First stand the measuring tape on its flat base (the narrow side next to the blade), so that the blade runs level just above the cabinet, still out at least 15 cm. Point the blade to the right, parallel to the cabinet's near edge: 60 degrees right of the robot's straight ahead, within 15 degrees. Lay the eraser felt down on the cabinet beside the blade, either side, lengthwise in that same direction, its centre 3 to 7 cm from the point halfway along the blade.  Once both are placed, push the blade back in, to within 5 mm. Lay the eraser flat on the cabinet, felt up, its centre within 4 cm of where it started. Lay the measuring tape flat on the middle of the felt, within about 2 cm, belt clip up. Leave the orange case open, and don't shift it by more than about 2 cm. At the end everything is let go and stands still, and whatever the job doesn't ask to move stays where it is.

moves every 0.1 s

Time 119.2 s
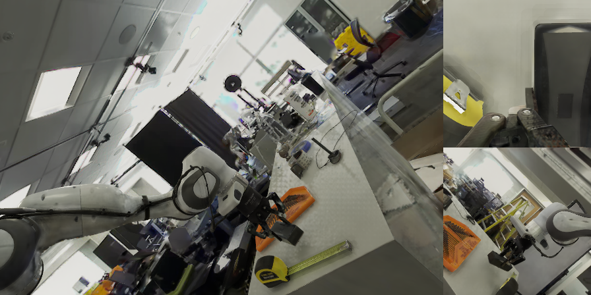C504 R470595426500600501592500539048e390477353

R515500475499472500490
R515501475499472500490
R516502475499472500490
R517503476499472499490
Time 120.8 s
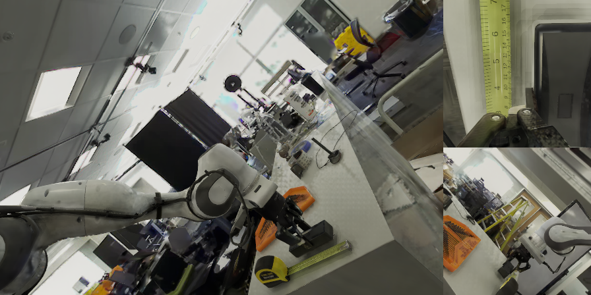C504 R480602409500600500549500587048e396477350

R507512501
R507509502
R506506502
R506505503
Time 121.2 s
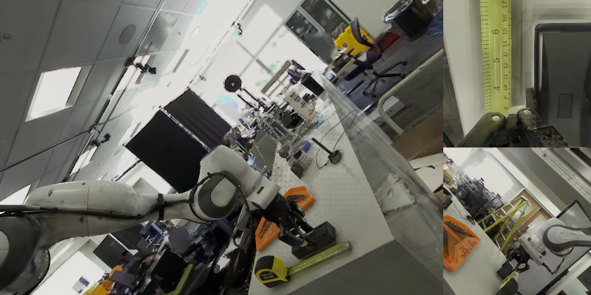C504 R481604409500600499548500588048e396477351

R506505503
R505504502
R504502503
R504500503
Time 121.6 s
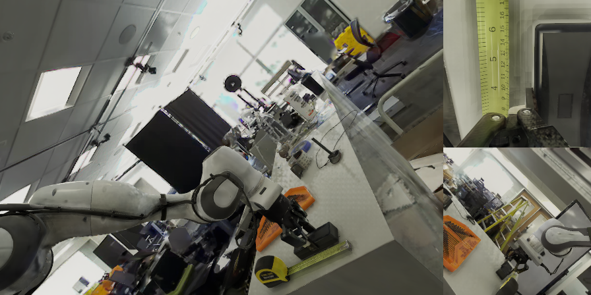C504 R482605409500600500548500588048e397478352

R503499502
hold
hold
hold
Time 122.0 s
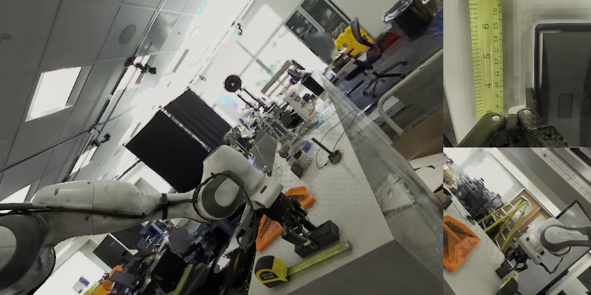C504 R483605410501600499548500588048e397478352

R498499499
R498499499
R498499499
R498499499
R498499499
R498499499
R498499499
R498499499500500501514
R498499499500500501512
R498499499500500501512
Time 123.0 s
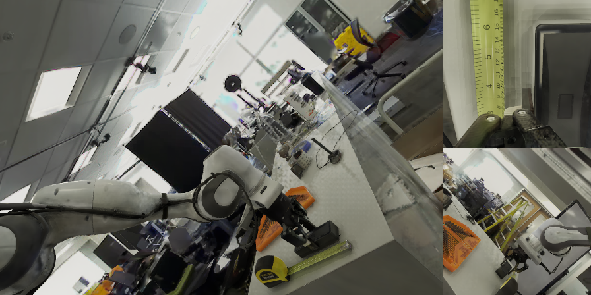C504 R482605410500600499548500588057e397478352

R499499500500500501507
hold
hold
hold
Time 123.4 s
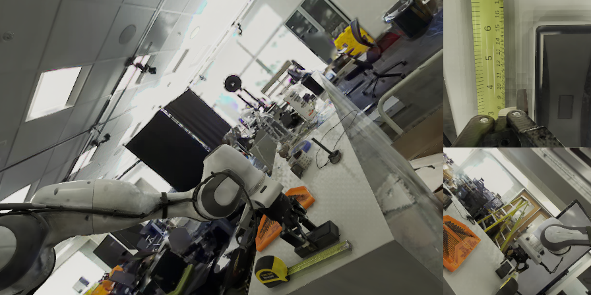C504 R482605410500600499548501588060e397478352

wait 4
R500484499
R500468499
R508462488502500501500
R516461476502500503500
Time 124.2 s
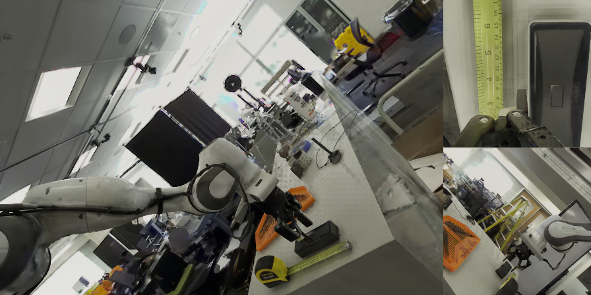C504 R483600410498600500548500588060e397477350

R519470470502500503500
R523481464502500504500
R524491463503500505500
R522497467503500506500
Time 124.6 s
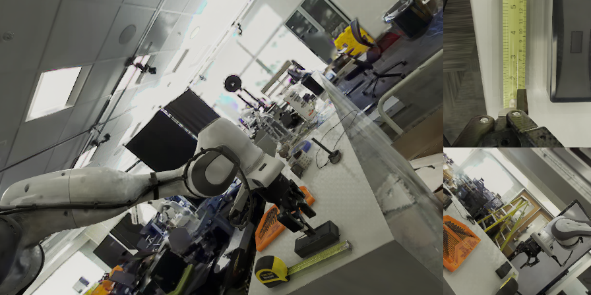C504 R490592399493600504548500588060e398475345

R525499466503500506500
R526500468502500506500
R526502471502500505500
R522504479501500504500
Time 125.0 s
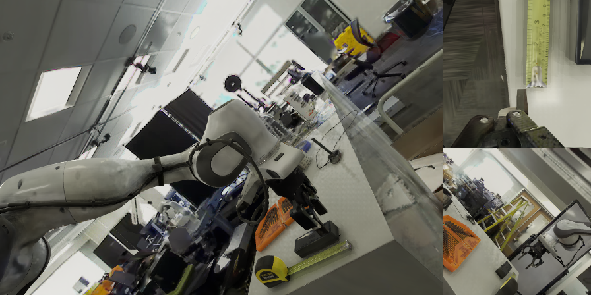C504 R496590389487599509548499588060e401476343

R519503484500500503500
R516501488
R515499489499500502500
R514498490
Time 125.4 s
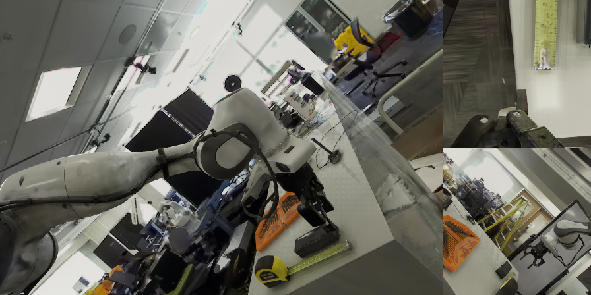C504 R499589385484598510547499588060e404477343

R513499490499501502500
R512500491
R511500492
R511501492499500501500
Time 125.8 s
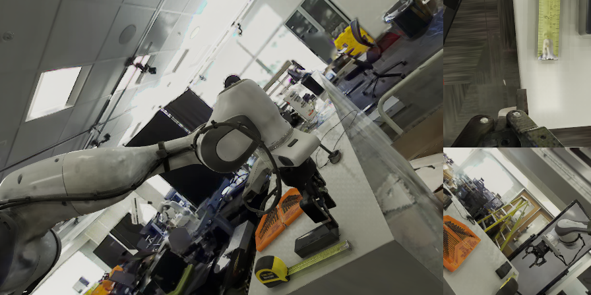C504 R501587383483598511548499588060e405477343

R510501492
R509503494
R508504495
R507505497
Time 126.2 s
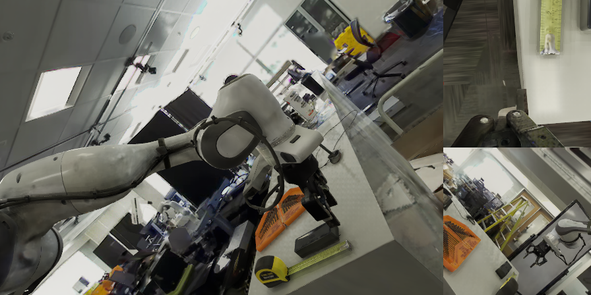C504 R502586381482598511547499588060e406478342

R506506498
R505506498
R505505498
R503504499
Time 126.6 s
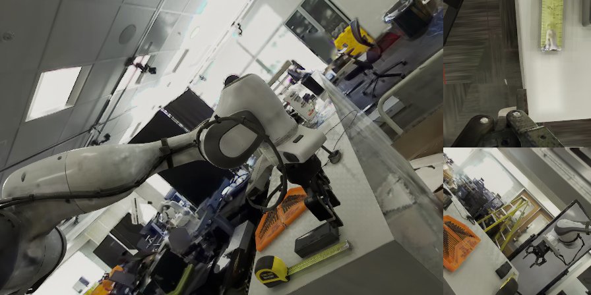C504 R503587381482598510547500588060e407478343

R502501500
hold
R499498501
R498498501
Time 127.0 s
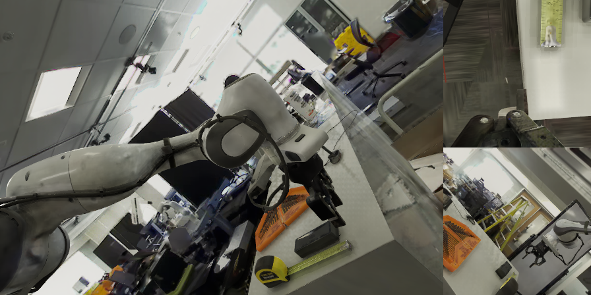C504 R504588381482598510547500588060e407479344

R498499501
R498499501
hold
hold
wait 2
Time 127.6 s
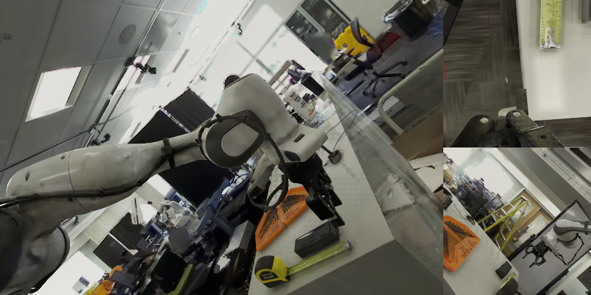C504 R504588381482598509547500588060e407479344

R499508499499501498460
R500516499498501496460
R500526499496501493460
R502534498495501491460
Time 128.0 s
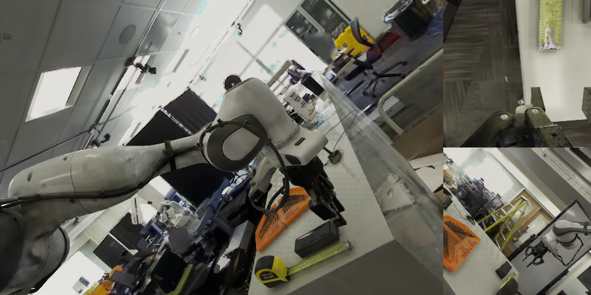C504 R503590382484598509548500588033e407479345

R501539497494501489462
R501539495493500489471
R500534495494500490481
R500529496495500490491
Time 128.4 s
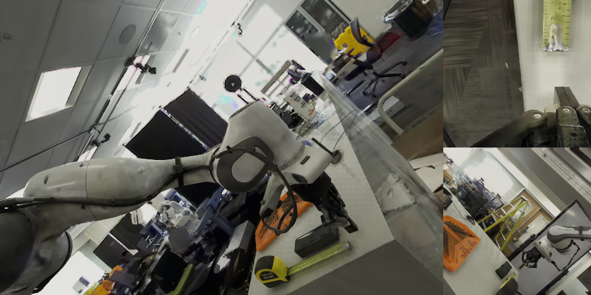C504 R503600382491599504548501587000e406480347

R499522497496500492500
R497517498496499493500
R495511499497499494500
R494508500497499495500
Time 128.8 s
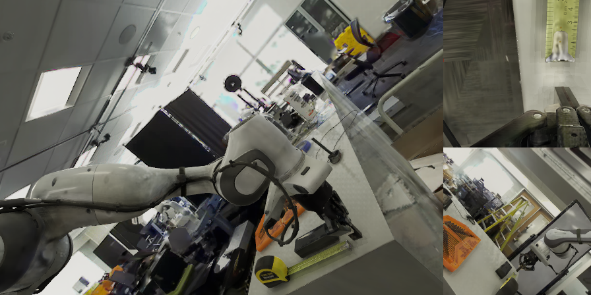C504 R502604383494600502548501587000e406480349

R490505502498499495500
R487503503499499496500
R479502507499499496500
R472500510500500496500
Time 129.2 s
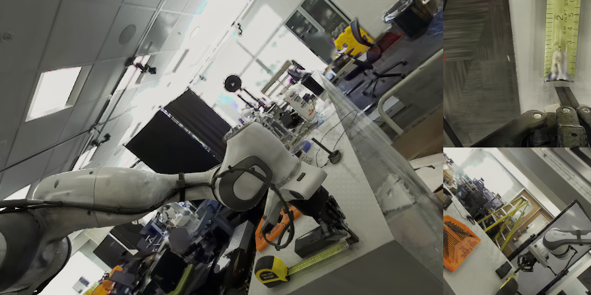C504 R499606385495600501548502587000e404480350

R465498514500500496500
R459497516500499497500
R456496517501499497500
R455496517501499497500
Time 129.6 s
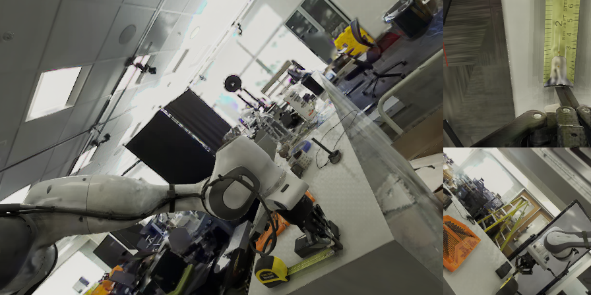C504 R488606391495600499549503587000e399477348

R455496517501499497500
R454496518502499497500
R454497519503499499500
R454497519504499501500
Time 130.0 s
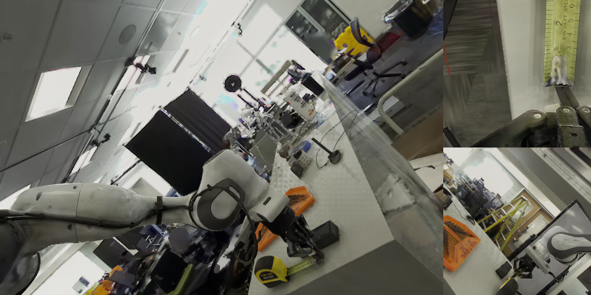C504 R478606396495600499549503587000e395475346

R455498519507499505500
R458498517508499508500
R466498513508499509500
R470498510507498509500
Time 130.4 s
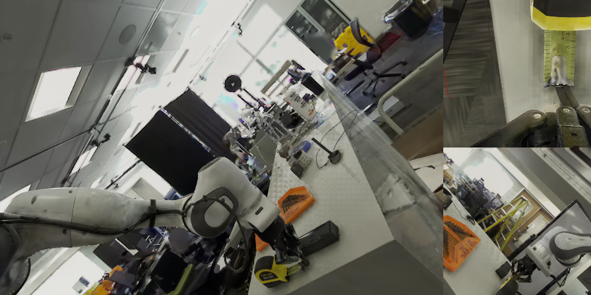C504 R467607402489599504550502587000e393474344

R473498508507498508500
R475497507506498507500
R478497506506498506500
R482497503505497505500
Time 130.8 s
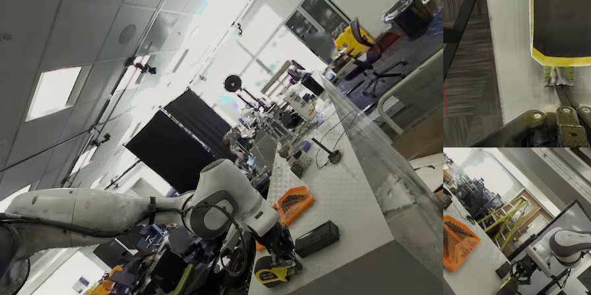C504 R461607405482598509550502587000e393474344

R484497502504497503500
R485497501503498502500
R484497502502498501500
R483497502502498501500
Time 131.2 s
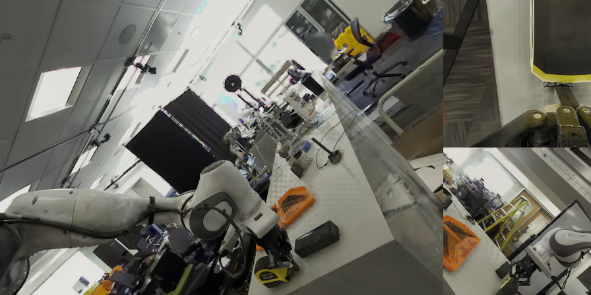C504 R459607407479597510549502587000e393474344

R485497501
R487497500
R490497498
R491497498
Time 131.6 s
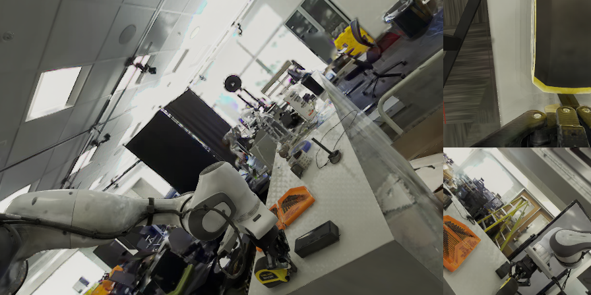C504 R457607408479597510548502588000e392473344

R491497498
R491497498
R493497498
R496497498
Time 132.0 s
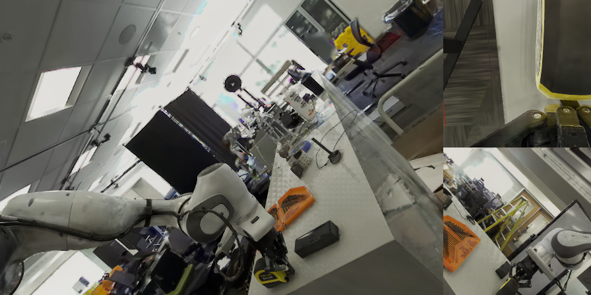C504 R455607407478597510548502588000e392473343

R499498499
hold
R503501500
R504502501
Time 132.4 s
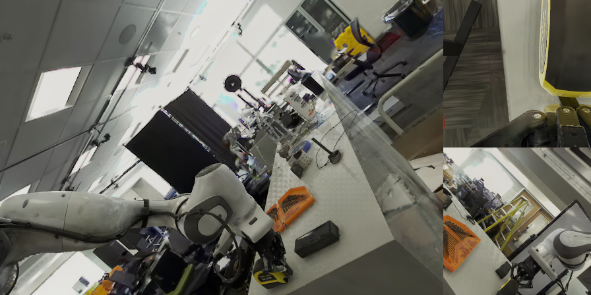C504 R454606407478597511548501588000e391472341

R504502501
R503502501
R503502500
R503502499
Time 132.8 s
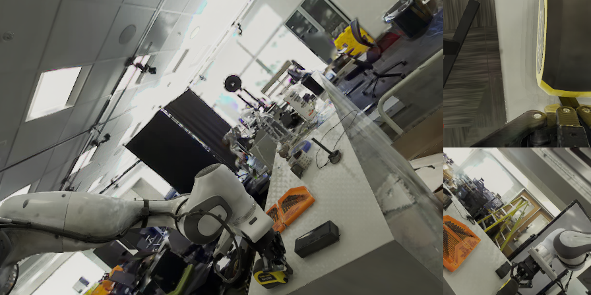C504 R455606407478597512548500588000e391472341

R502502499
R502502499
R508482497500500500540
R515462494500500501540
R527455493502500505540
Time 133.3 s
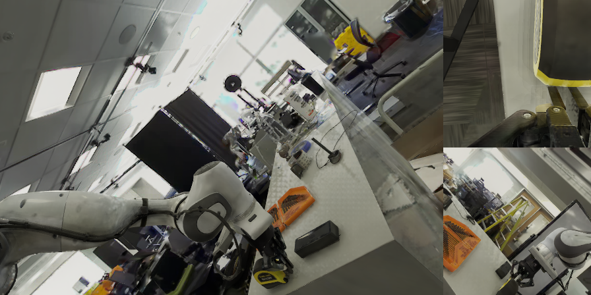C504 R457603407479597512548499588016e391472340

R534452492504500510540
R539457491506500514540
R543468493508498516540
R546478497508498518533
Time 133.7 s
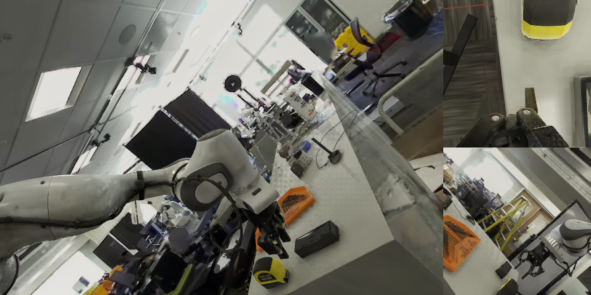C504 R468590403469593520550498586053e395473338

R547486501507497517524
R549492504507496518515
R549494505507496518505
R547495506507496517500
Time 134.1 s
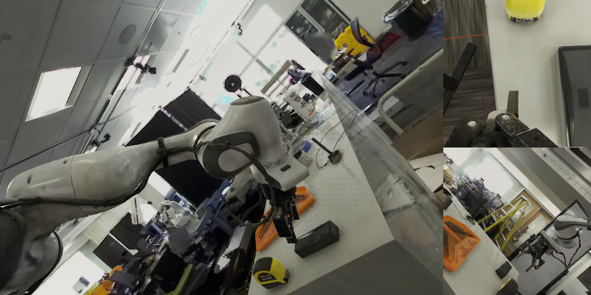C504 R480586401455585528551499586072e406479346

R537497506505496513500
R531497507504495511500
R525495509504495510500
R522493509504495509500
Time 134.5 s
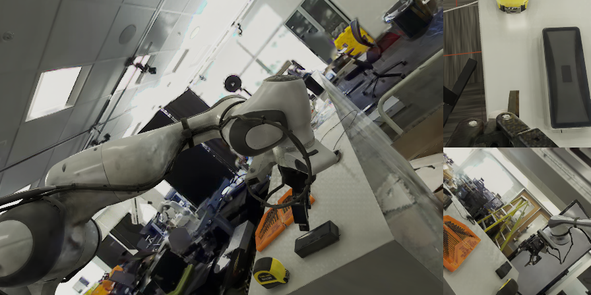C504 R489586400447579531551500586072e417488350

R520493507504496508500
R517494506504496508500
R514495506503496507500
R512495506503496506500
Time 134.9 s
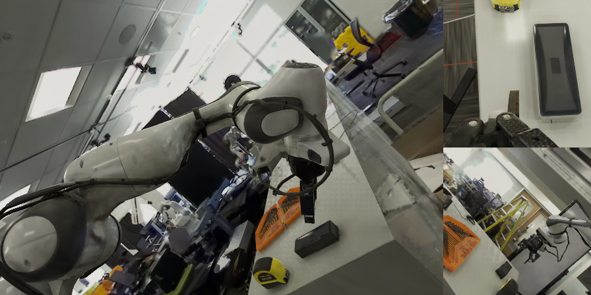C504 R494585400443575533550500586072e423493351

R511495506503497506500
R510495506503497506500
R508495505503497506500
R505496505502497505500
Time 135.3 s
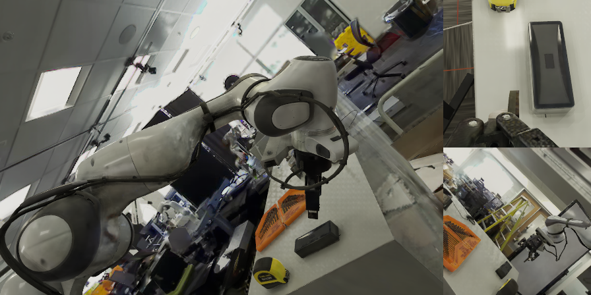C504 R497585400441573535550500586072e427497350

R503496506501497504500
R500496506501497503500
R499496507501497503500
R498495506501497503500
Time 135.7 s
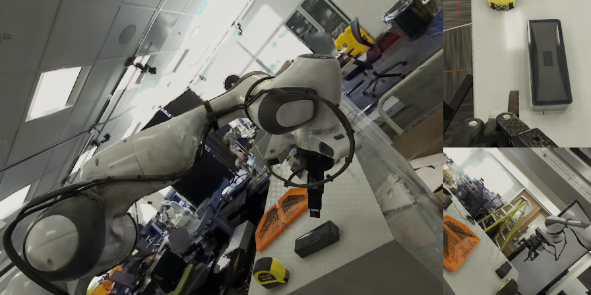C504 R498585400440572535550500587072e429499351

R498495506501497503500
R499497505500498502500
R500499503
hold
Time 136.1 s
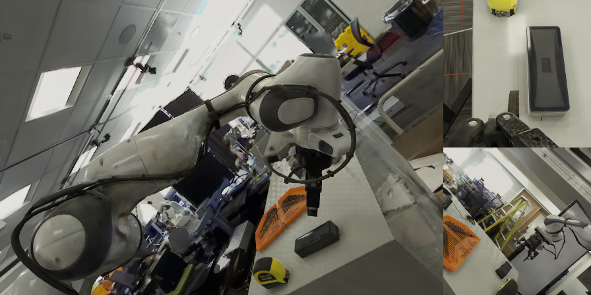C504 R497584402438571534548500588072e430500351

hold
hold
hold
hold
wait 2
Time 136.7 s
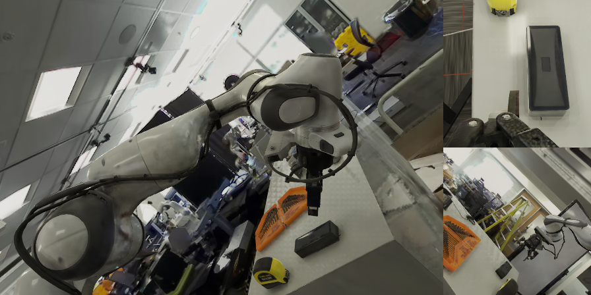C504 R498584402437571533548501588072e430501351

hold
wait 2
R495513502
R490527505500499500500
R490528505
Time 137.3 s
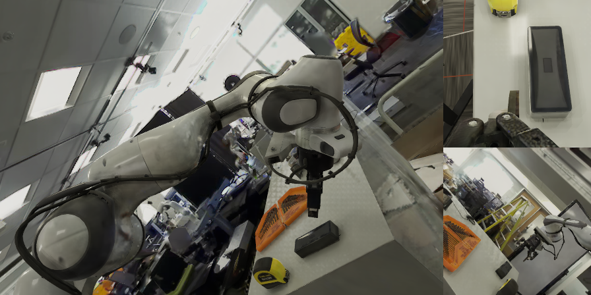C504 R496586402437570533548502588072e430501352

R488537508
R488539508
R488538508502499497500
R491529506502499497500
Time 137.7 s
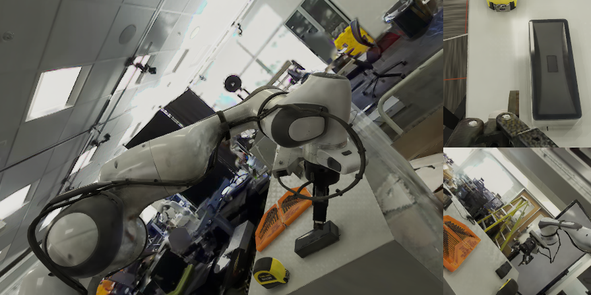C504 R493594404435569532548503588072e430503354

R491525505502499497500
R492521504502499496500
R492520504502499496500
R492519504502499496500
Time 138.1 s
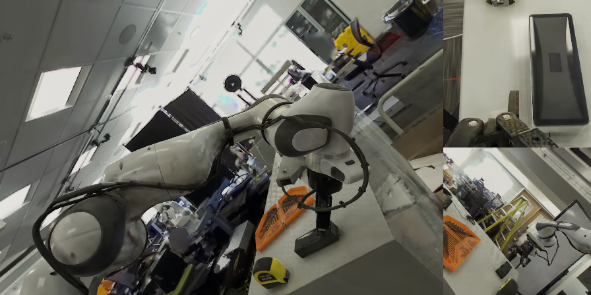C504 R491598405436569532548503588072e430503355

R492517504502499497500
R493516503502499497500
R493515503502499497500
R494516503501499496500
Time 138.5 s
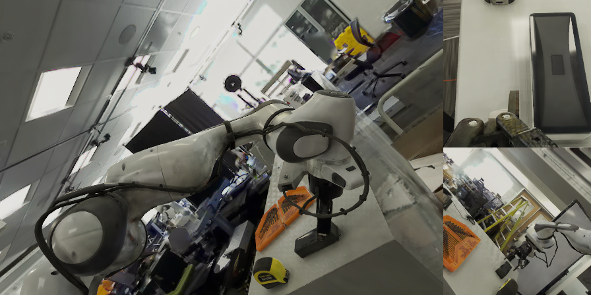C504 R489602406435569533547503588072e429503356

R495515503501499496500
R496512502501499496500
R497510501502499496500
R498508500502499497500
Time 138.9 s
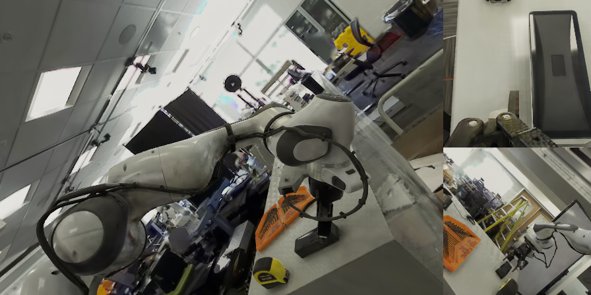C504 R489603407436569532547503588072e429503356

R498507500502499497500
R498507500502499497500
R498506500501499497500
R497503500
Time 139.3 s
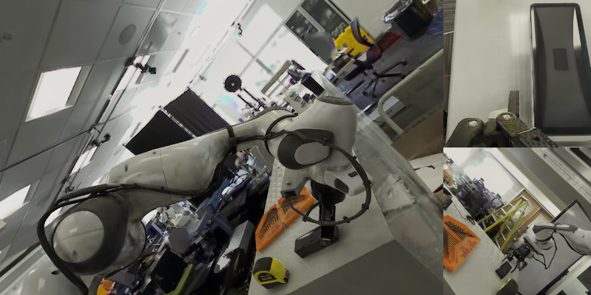C504 R489605406437570533547501588072e429503356

R497499500
R498497500
R499496499
R500497499
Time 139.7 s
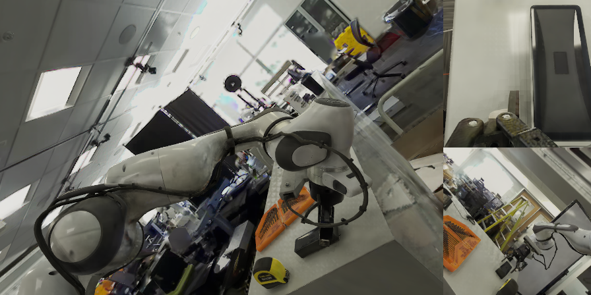C504 R488605407437571533547500588072e428502356

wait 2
R501502499
R501502499
R501501499
R501501499
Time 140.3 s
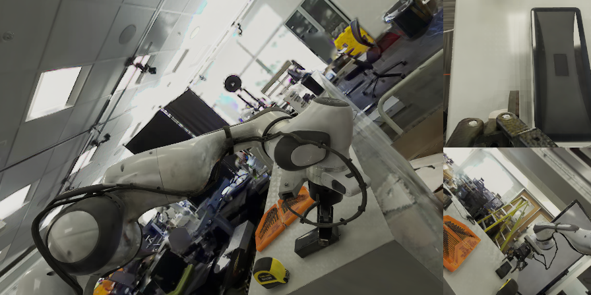C504 R488605407437571533547500588072e427501356

R501501499500500500460
R501501499500500500460
R501501499500500500460
R501501499500500500460
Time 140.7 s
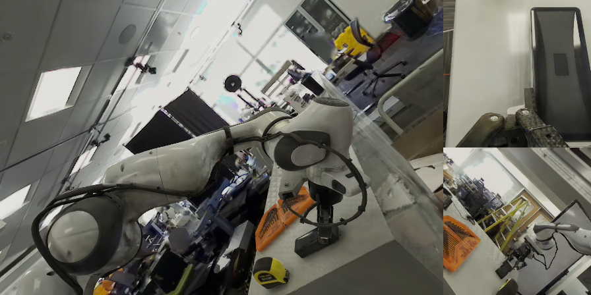C504 R488605407437571533547500588049e427501356

R501501499500500500460
R501501499500500500460
R501501499500500500460
R501501499500500500460
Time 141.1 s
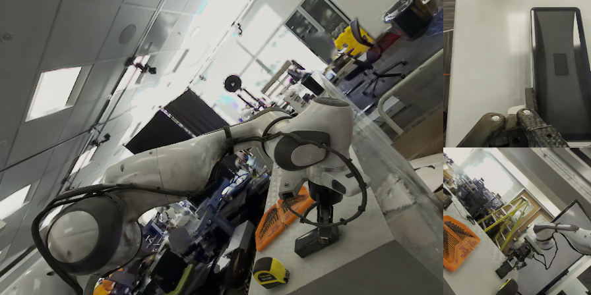C504 R488605407438571533547500588048e427501356

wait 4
R499488501498500498490
R498474503497500495490
R495468509493500488490
R490463516491500481490
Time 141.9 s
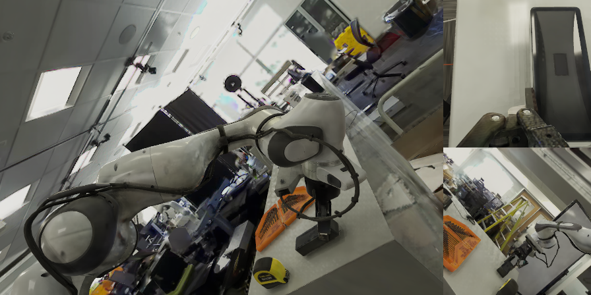C504 R490602407442576530546500589048e424498356

R483464520488501477490
R476468521488501476490
R473472518488501476490
R474477514488502477490
